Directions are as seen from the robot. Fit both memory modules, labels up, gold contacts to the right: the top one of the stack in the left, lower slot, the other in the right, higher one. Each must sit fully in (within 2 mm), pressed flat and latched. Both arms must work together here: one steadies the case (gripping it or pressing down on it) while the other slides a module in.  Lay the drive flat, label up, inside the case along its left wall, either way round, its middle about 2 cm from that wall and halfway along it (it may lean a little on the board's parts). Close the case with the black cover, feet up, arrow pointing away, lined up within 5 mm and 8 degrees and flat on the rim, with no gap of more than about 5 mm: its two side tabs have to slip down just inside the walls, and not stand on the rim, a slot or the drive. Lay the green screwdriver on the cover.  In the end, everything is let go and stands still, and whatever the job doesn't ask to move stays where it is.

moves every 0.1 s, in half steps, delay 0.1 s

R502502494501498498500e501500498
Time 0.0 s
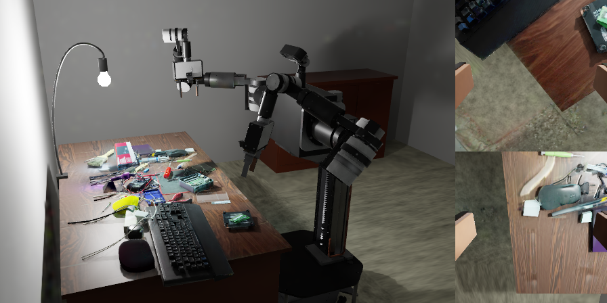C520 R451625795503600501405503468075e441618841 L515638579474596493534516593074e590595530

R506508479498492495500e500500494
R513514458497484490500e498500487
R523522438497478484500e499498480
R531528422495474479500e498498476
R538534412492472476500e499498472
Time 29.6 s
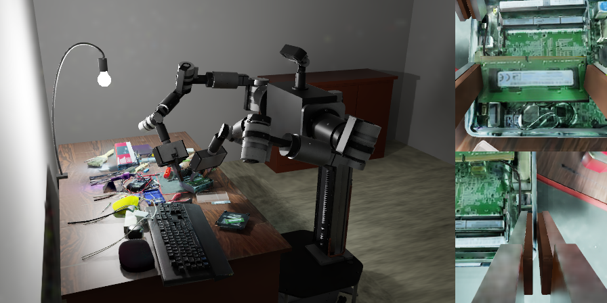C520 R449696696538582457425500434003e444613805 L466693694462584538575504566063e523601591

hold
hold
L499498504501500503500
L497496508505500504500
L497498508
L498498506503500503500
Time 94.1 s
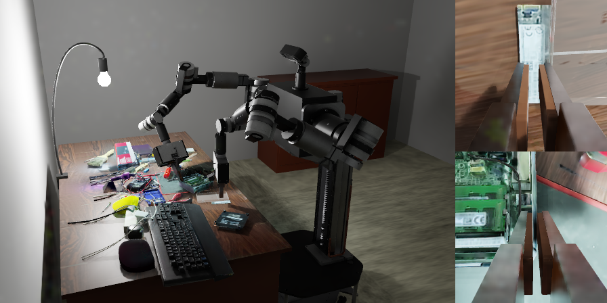C520 R448696696538582456425499434003e444612805 L492698659500600500485500599005e529584595

L500504500
L500506500
L500506500
hold
L500504500
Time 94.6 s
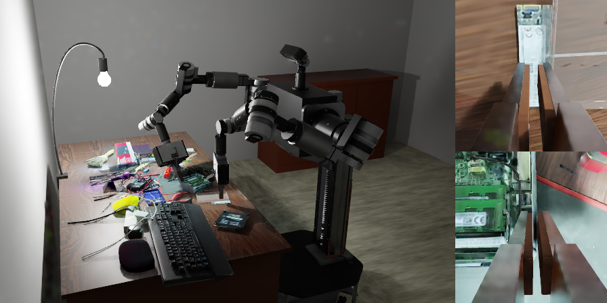C520 R448696696538582456425499434003e444612805 L492699659500600500485500599005e529584595

L498504499
L498504499
L500506500
L500506500
L500504500
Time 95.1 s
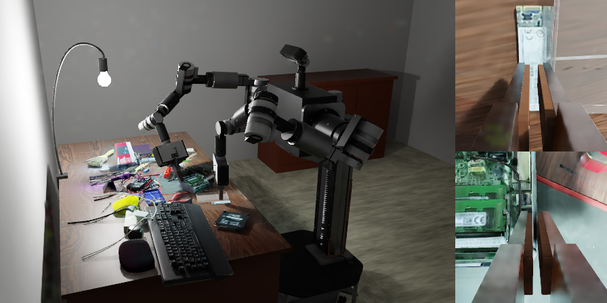C520 R448696696538582456425499434003e444612805 L492700659500600500485500599005e528585595

L500504500500498500500
hold
L500504500
L500504500
L500504500
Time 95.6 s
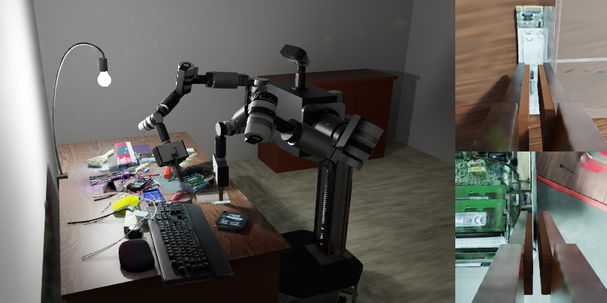C520 R448696696538582456425499434003e444612805 L492701659500600500484500599005e528585595

L500506500
L500506500
L500504500
L500504500
hold
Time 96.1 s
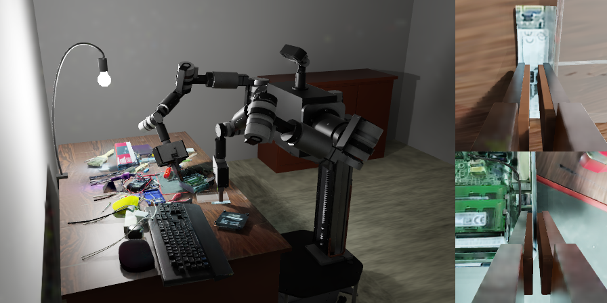C520 R448696696538582456425500434003e444612805 L492703659500600500484500599005e528586595

L500504500
L500506500
L500506500
L500504500
hold
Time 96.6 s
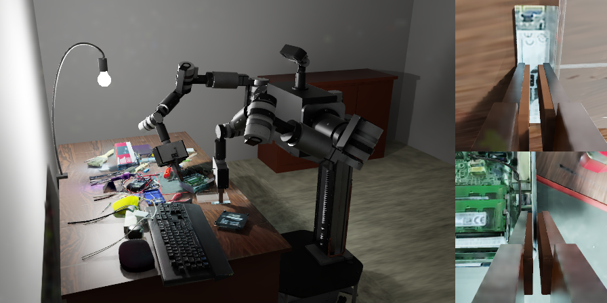C520 R448696696538582456425500434003e444612805 L492704659500600500484500599005e528586595

L500502500
L500504500
L500504500
L500500500
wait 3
L501500498
L502500494
L502500490
L500500487
L502502488
L502502488
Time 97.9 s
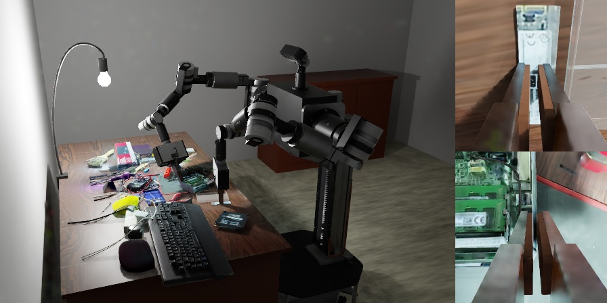C520 R449696695538582456425500434003e444612805 L492704657500600501484499599004e528586594

L500500487
L503500486
L501496492
L499490497
L499484502500500500529
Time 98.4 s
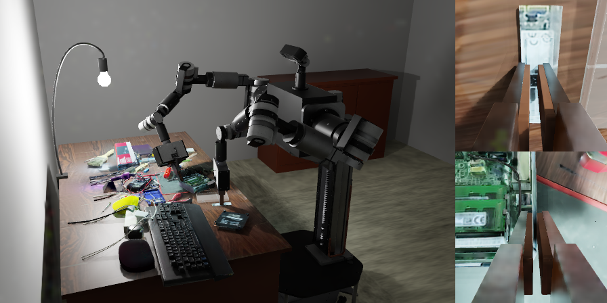C520 R449696696538582456425500434003e444612805 L493703655500600500484500599004e529586592

L499482504500500500529
L499480502500502500508
L500476500
L500486500
hold
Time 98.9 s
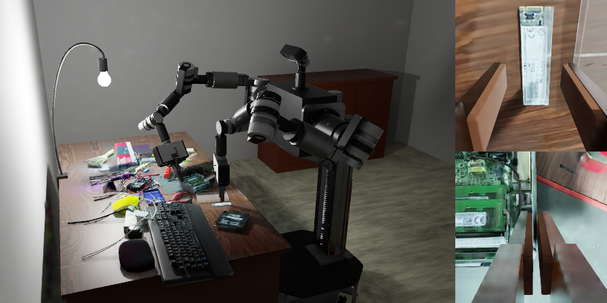C520 R449696695538582456425500434003e444612805 L493698655500600500485500599033e530584591

hold
hold
L499506502
L499510502
L500510500
L500510500
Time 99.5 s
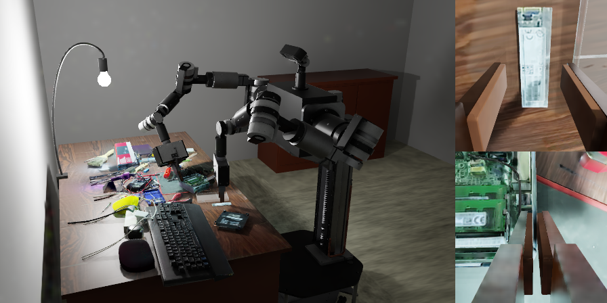C520 R449696695538582456425500434003e444612805 L493699655500600500485500599033e530584592

L499508502
L501506503500498500500
L502506501
L500508500
L500506500
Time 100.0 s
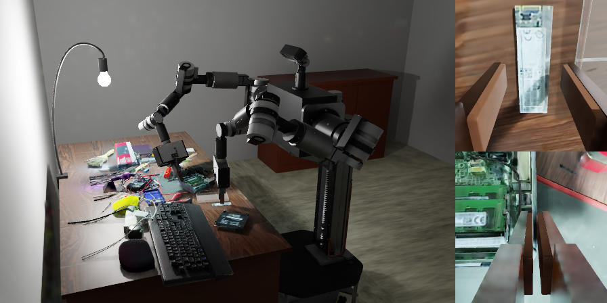C520 R449696695538582456425500434003e444612805 L493701655500600500484500599033e529585592

L500506500
L500506500
L500504500
L500504500
L500504500
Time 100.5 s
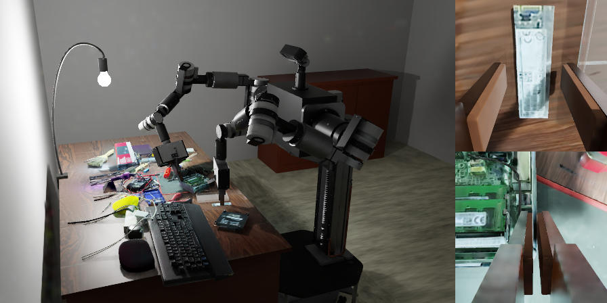C520 R449696695538582456425500434003e444612805 L493702655500600500484500599033e529586592

L500504500
L500506500
L500506500
L502504501
L502504501
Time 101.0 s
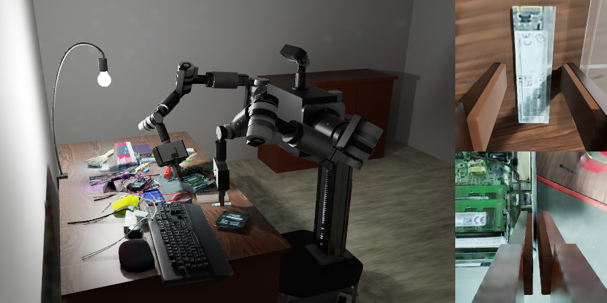C520 R449696695538582456425500434003e444612805 L493704655500600500484500599033e529586592

L500506500
L500504500
hold
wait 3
L500504500
L500506500
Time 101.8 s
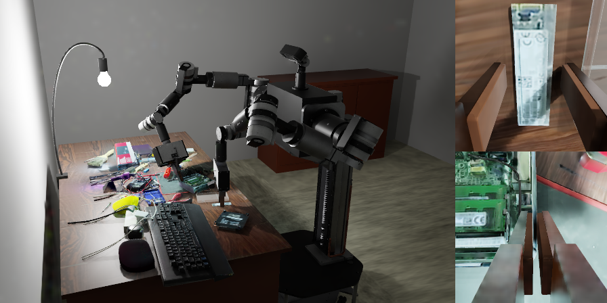C520 R449696695538582456425500434003e444612805 L493704655500600500484500599033e528586593

L500502500500500500495
L500502500500500500495
L500500500500500500492
L501496498500500500492
L501496498500500500492
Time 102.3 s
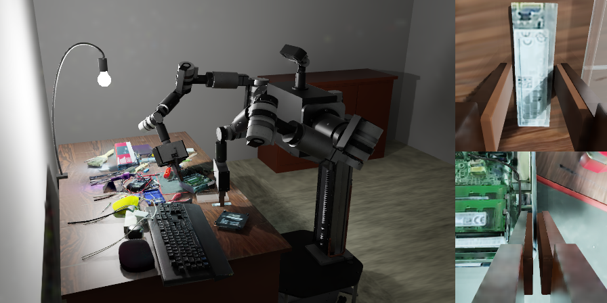C520 R449696695538582456425500434003e444612805 L493704655500600500484500599023e528586593

L500498500500500500492
L500500500500500500492
L500500500500500500495
hold
hold
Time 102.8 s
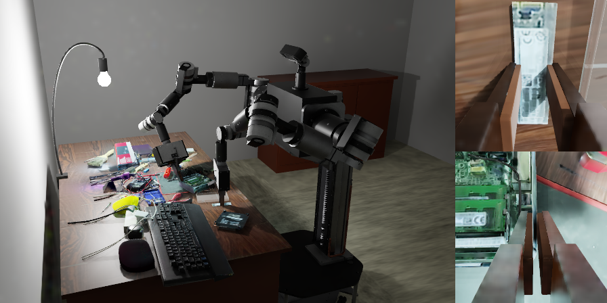C520 R449696695538582456425500434003e444612805 L493704655500600500484500599015e529586593

hold
L500486500
L500472500
L491464512
L485458522
L484454526
L483454528
